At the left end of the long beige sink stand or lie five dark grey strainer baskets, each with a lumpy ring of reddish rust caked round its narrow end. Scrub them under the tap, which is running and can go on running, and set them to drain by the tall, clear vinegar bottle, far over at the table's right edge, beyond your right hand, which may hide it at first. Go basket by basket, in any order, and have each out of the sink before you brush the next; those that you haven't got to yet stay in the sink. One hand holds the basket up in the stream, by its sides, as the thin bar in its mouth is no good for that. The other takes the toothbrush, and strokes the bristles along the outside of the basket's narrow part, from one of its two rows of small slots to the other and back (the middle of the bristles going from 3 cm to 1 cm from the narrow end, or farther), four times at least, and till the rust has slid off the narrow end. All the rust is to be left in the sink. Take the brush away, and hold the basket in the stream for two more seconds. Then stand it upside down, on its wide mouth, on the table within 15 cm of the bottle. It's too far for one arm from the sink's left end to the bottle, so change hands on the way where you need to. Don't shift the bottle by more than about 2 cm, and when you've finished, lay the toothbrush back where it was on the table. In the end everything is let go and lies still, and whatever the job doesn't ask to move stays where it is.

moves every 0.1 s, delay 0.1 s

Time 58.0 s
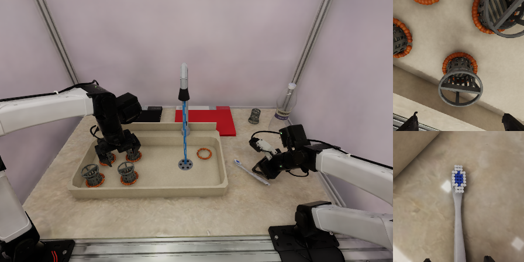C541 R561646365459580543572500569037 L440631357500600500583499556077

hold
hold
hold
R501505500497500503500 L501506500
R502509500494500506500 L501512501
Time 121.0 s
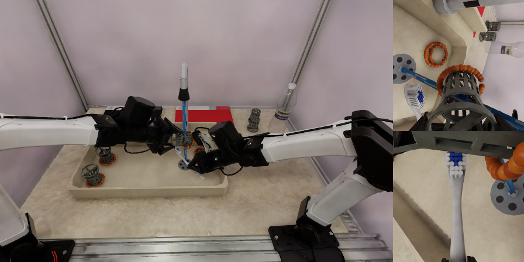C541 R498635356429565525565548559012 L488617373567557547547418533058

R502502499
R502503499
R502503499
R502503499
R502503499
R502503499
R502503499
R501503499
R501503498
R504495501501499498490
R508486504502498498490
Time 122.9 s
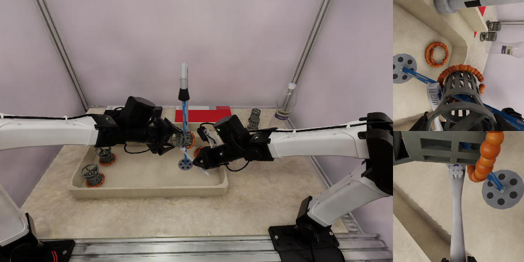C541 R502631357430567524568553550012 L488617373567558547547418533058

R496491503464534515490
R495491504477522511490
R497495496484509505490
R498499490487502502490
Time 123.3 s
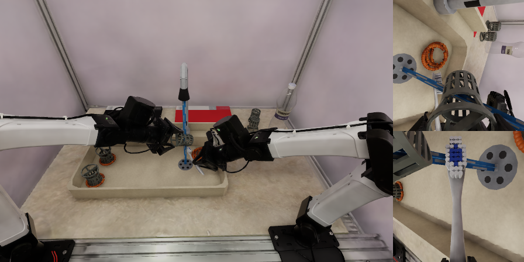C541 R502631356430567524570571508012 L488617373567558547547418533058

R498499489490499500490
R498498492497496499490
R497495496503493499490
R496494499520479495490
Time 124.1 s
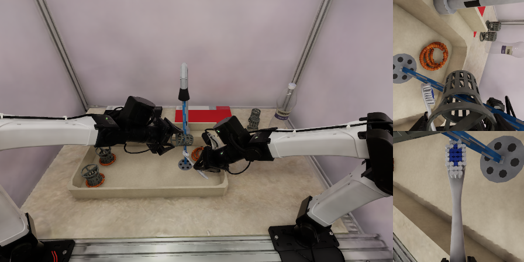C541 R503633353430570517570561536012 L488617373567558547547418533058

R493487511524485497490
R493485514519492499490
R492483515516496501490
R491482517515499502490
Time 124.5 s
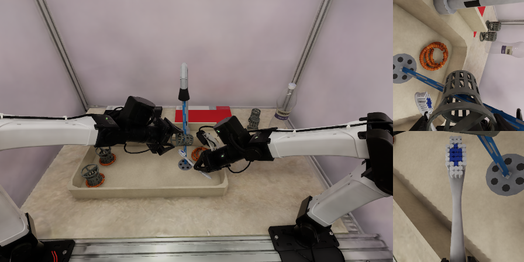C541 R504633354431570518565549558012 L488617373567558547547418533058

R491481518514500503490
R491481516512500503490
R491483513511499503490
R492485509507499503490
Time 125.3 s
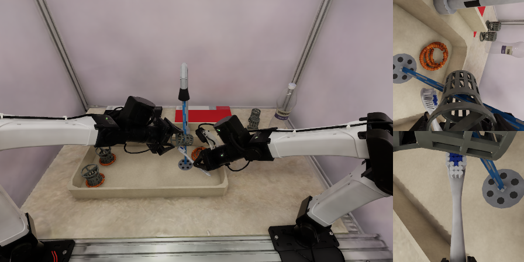C541 R503632356430568523565547560012 L488617373567558547547418533058

R493488506477524512490
R493488506485517509490
R493488506492511507490
R493488506497506505490
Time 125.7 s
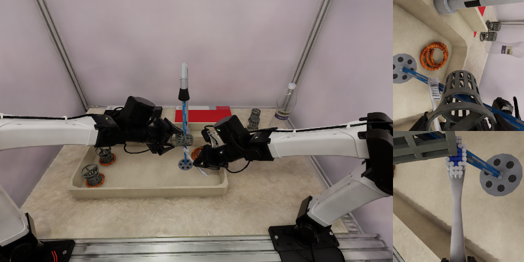C541 R503632356430568523571561535012 L488617372567558547547418533058

R494488506500504504490
R493488506501503503490
R493488506502502503490
R494489506502501503490
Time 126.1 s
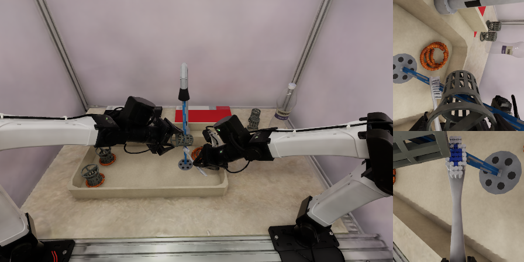C541 R503631356430568523571563530012 L488617372567558547547418533058

R496493505
R498497503
R498498502
R499498502
R499499502
R499499502
R499499502
R499499502
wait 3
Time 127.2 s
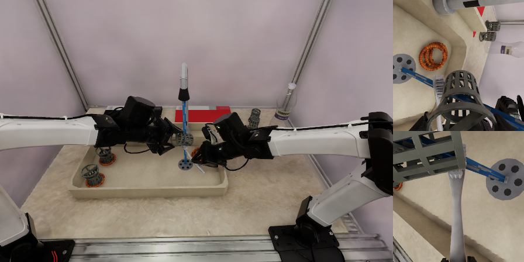C541 R501629357429566524570565530012 L488617373567557547547418533058

R500499501
R501498502
R501498502515487495490
R500498501529474489490
R501499501534470487490
R501499501533471488490 L499502499
R501499500523480491490 L499503499
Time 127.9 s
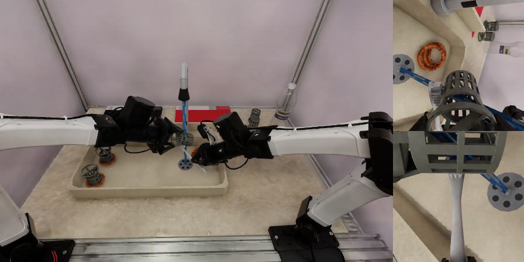C541 R501629357429566524566551555012 L488617373568557547547418532058

R501499500514487494490 L499503499
R501499500492507503490 L499503499
R501500499472524510490 L499503499
R501500499466530512490 L499503499
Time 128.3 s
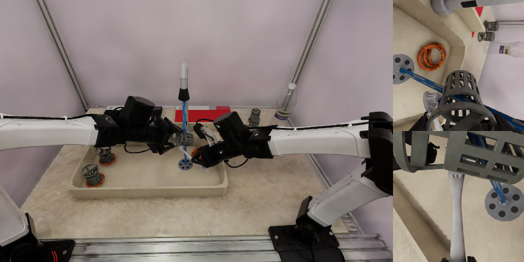C541 R501629358429566525562544565012 L488617373568557547546417532058

R501500500466530512490 L499503499
R502500500476521508490 L499503499
R502500500485513505490 L499503499
R502500500507494497490 L499503499
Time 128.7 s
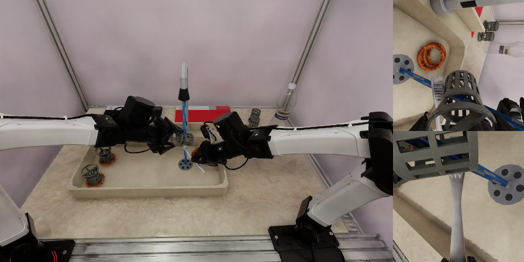C541 R501628357429565525570563534012 L488617373568556547546417532058

R502500500526477490490 L499503499
R502500500533471487490 L499502499
R502500500534470487490 L499502500
R501499501524479491490
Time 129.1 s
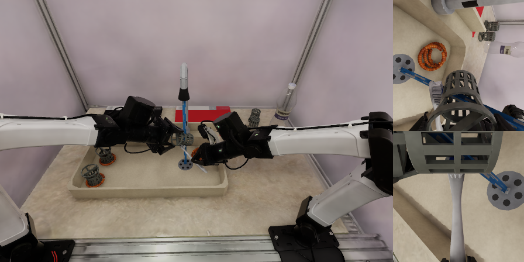C541 R501629357429566524567552553012 L488617373567557547547418532058

R501498501516486495490
R500497501493506503490
R500497501474524510490
R500497501467530513490
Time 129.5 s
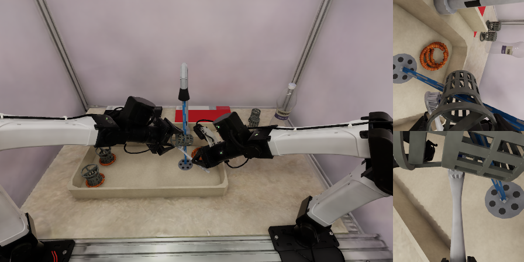C541 R501629357429566524563544565012 L488617372567558547547418533058

R501498502467531513490
R502498503477522509490
R502497503486515506490
R502498504508495497490
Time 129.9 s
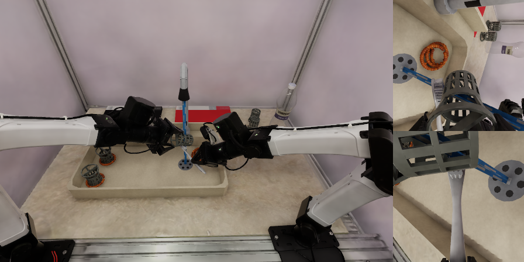C541 R501629357429566523570563534012 L488617372567558547547418533058

R502498504528478491490
R502497504535471488490
R502497504535471488490
R501497504525480492490
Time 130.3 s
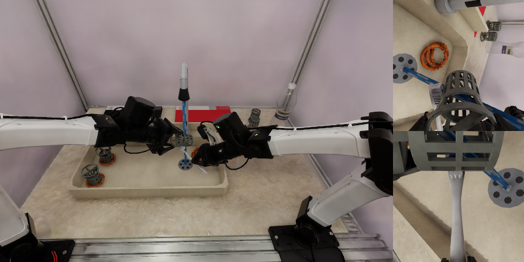C541 R501629357429567523566552554012 L488617372567558547548418533058

R502496504516488495490
R501496503494507503490
R501496503474525510490
R501496503467531513490 L501498500
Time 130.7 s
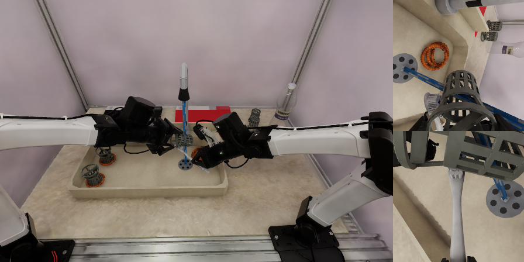C541 R501629357429567523562544565012 L488617372567558547548419533058

R501497503467531513490 L501500500
R502498503477522509490
R502498503486514506490
R502498503508494498490
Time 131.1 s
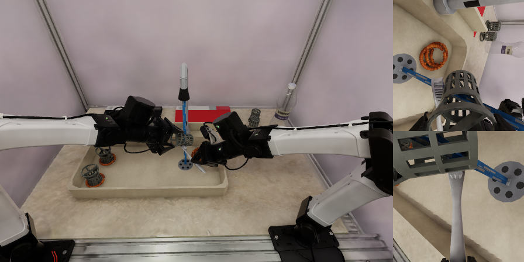C541 R501629357429566523570563534012 L488617373567558547547418533058

R502498503527477491490
R502498503534471488490
R502498503534471488490
R502498502524480492490
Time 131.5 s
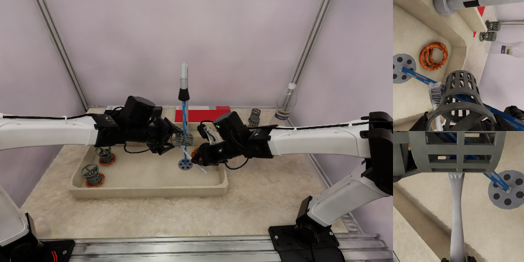C541 R501629357429566523566552554012 L488617373567558547547418533058

R502498502516487495490
R502498502509493497490
R502498501505496498490
R502498501503498499490
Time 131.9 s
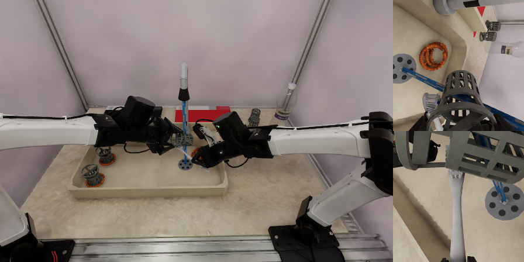C541 R501629357429566524560539569012 L488617373567558547547418533058

R502498501
R502498501
R501498500
R501498500
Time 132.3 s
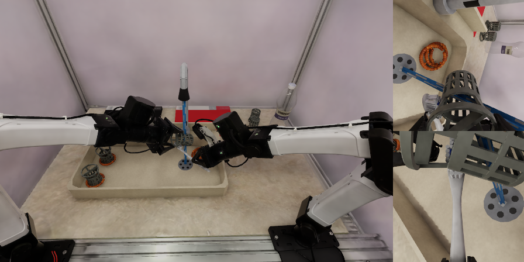C541 R501629358429566525560537571012 L488617373567558547547418533058

R501498500
hold
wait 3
R501499499484514507490
R500499499468528512490
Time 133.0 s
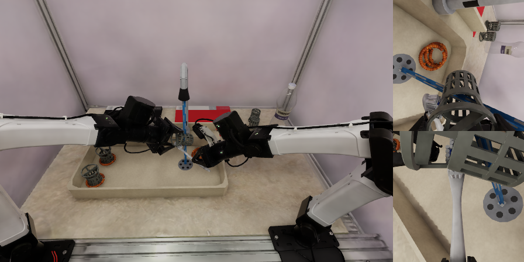C541 R502628358429566525560538571012 L488617373567557547547418533058

R500500500463532514490
R501501500464532513490 L499503499
R501501501475522509490 L499503499
R501501501484515506490 L499503499
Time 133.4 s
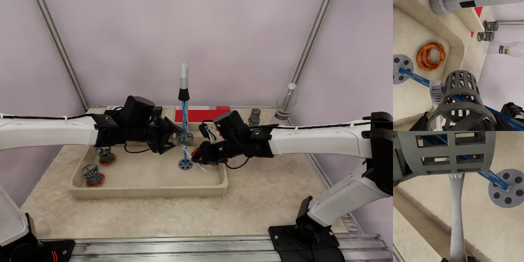C541 R501628357429566524569560541012 L488616373568556547546417532058

R501502501507495497490 L499503499
R501502501526478490490 L499503499
R501502501533471487490 L499502499
R501501501534471488490 L499502499
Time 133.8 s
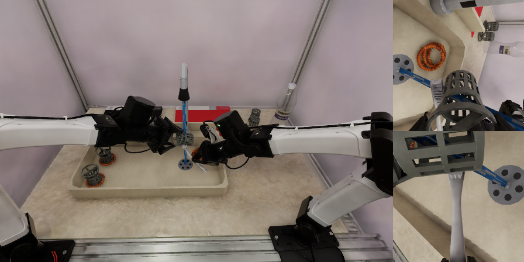C541 R502628357429566524568558545012 L488617373568557547547418532058

R500500501524480492490 L499502499
R499499501516487495490
R502501496509493498490
R505504490506496499490
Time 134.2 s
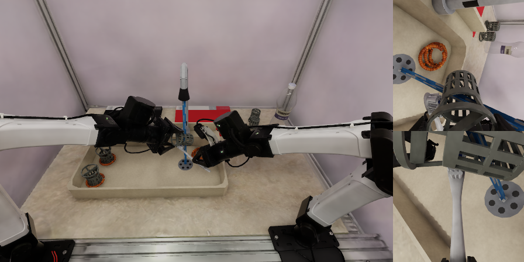C541 R502628357429567523561541568012 L488617373567557547547418533058

R516508482504498499490
R526512474504499498490
R538511481505501496490
R544509491506503494490
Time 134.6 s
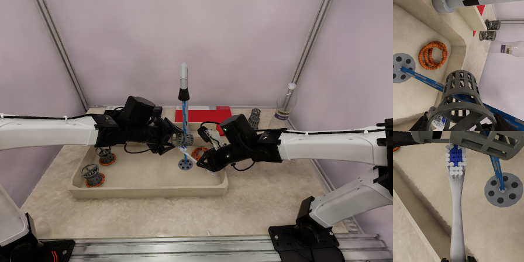C541 R507628353428566524559538571012 L488617372567558546547418533058

R540511498505503492490 L500498501
R545520502503503488490 L503493502502500497490
R548530501500501484490 L505488503503500496490
R552536499498500482490 L506486503504500495490
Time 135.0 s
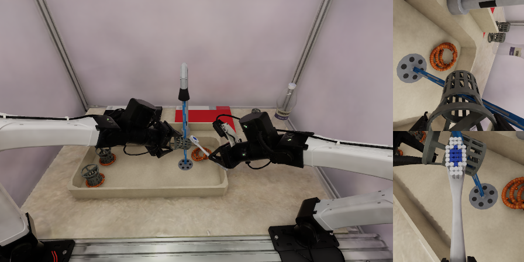C541 R517620355428560536562531572012 L487621372564562545551421536058

R553538497498499481490 L505486504504500495490
R551540494497498482490 L505486503504500495490
R548542492496497483490 L504488503503500496490
R546545492495496484490 L503491501502500497490
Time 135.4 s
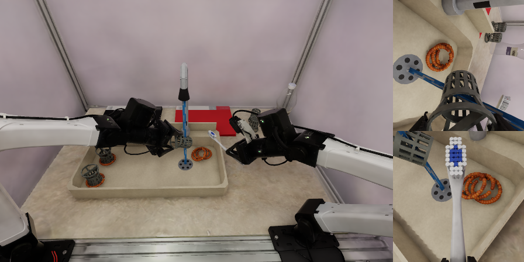C541 R533621362438563546570519569012 L487619372565560547549420534058

R544546491495495485490 L502493500
R541547490494494486490 L501495500
R539549490494494487490 L500496499
R536550489494494488490 L500497499
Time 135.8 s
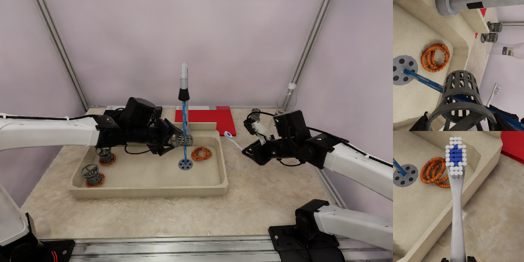C541 R548625366447567552575508566012 L488618373566558547548418533058

R531549488494493490490 L500497499
R523555487493492492490 L500497499
R516559486493492494490 L500497499
R508557486493492496490 L500497499
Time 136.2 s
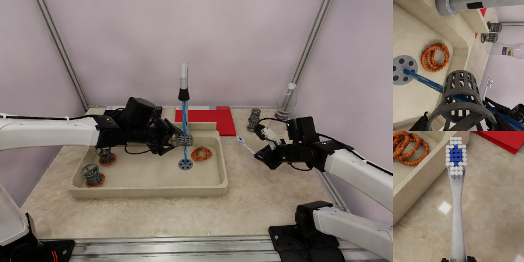C541 R560634368455571555577499564012 L488618373566558547547418533058

R500554487494492499490 L500497499
R495545489495493501490 L500498499
R492542489495494502490
R492538488495495502490
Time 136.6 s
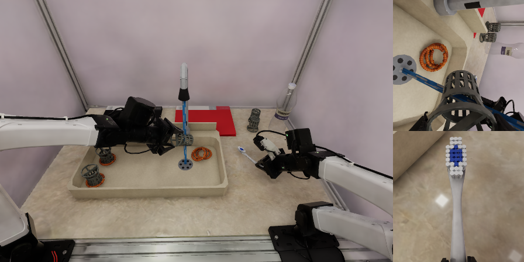C541 R563645367457573553575496566012 L488617373567557548547418533058

R493534488495495502490
R493531487494495502490
R493529486494496502490
R493529484493496503490
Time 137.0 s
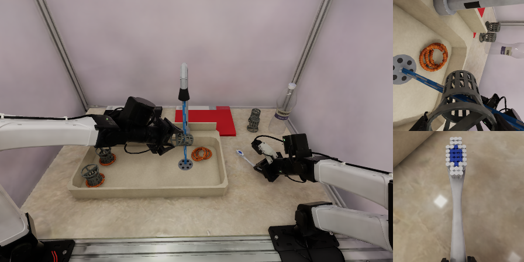C541 R563650368457572554574495567012 L488617373567557548547418533058

R494530482493496502490
R494531482492496502490
R494529481492496502490
R494526481492496502490
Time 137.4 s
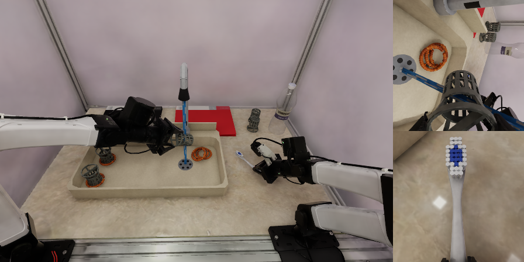C541 R563653369456572555574495567012 L488617373567557547547418533058

R494523481492496502490
R494522480491496502490
R494523479490496502490
R494523479490496502490
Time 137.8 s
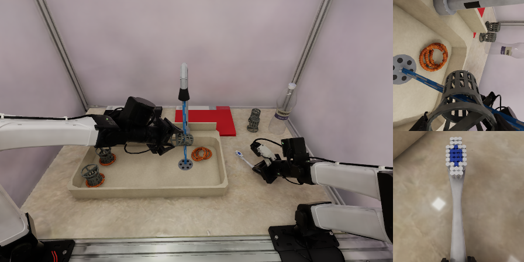C541 R563653369456571555574494567012 L488617373567557547547418533058

R495520481491497502490
R497512487494498501490
R498504494498498501490
R498502496
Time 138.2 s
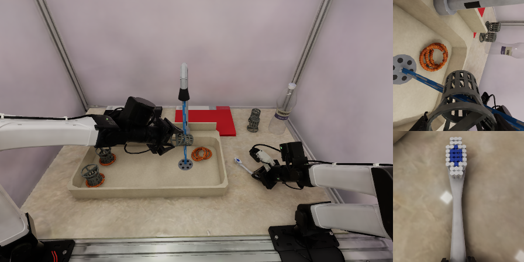C541 R562658365454574549573500568012 L488617373567557547547418533058

R499502497
R500502497
R501502498
R501502498
R501502498
R501502498
